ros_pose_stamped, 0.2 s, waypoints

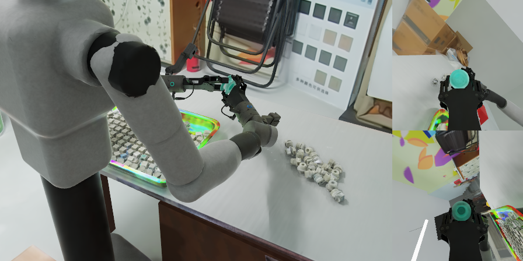R 561 -30 175, 57 82 3, -36 28 -89, 56. L 561 -17 179, 47 -88 11, -66 -26 70, 63. Camera -366 -699 777, 62 55 -56, 66 -75 0
right_pose: {position: {x: 0.5607, y: -0.0297, z: 0.1752}, orientation: {x: -0.598, y: 0.356, z: -0.050, w: 0.716}}
right_gripper: {position: 0.0561}
left_pose: {position: {x: 0.5610, y: -0.0174, z: 0.1792}, orientation: {x: 0.660, y: -0.098, z: 0.442, w: 0.600}}
left_gripper: {position: 0.0634}

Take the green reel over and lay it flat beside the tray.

right_pose: {position: {x: 0.5604, y: -0.0292, z: 0.1751}, orientation: {x: -0.599, y: 0.356, z: -0.050, w: 0.715}}
right_gripper: {position: 0.0452}
left_pose: {position: {x: 0.5612, y: -0.0171, z: 0.1781}, orientation: {x: 0.660, y: -0.099, z: 0.442, w: 0.599}}
left_gripper: {position: 0.0471}
